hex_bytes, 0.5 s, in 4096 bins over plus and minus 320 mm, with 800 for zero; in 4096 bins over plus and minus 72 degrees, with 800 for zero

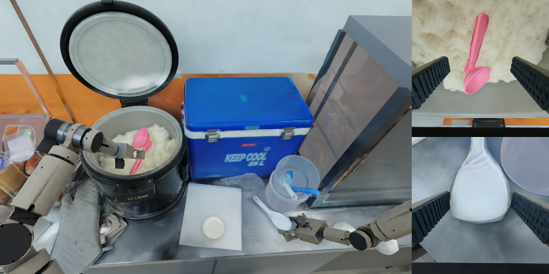R 372 961 372, -39 80 45, 75 0 66, 73. L -255 715 527, 0 87 50, -100 -1 2, 76. Camera 988, 3 75 66, 100 -4 0

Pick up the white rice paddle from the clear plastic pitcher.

8107D17B780080080090D800800800800800800009
